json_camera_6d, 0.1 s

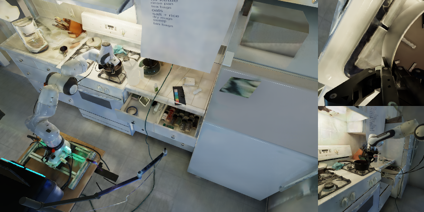R -417 -303 1882, -1 52 85, -17 -84 52, 4. Camera 1638, 0 -57 -82
{"arm": {"position": [-0.417, -0.303, 1.882], "rotation": [-0.985, 0.143, -0.095, -0.172, -0.839, 0.516], "gripper": 0.004}}

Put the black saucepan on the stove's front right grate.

{"arm": {"position": [-0.418, -0.301, 1.881], "rotation": [-0.986, 0.139, -0.097, -0.169, -0.837, 0.521], "gripper": 0.002}}
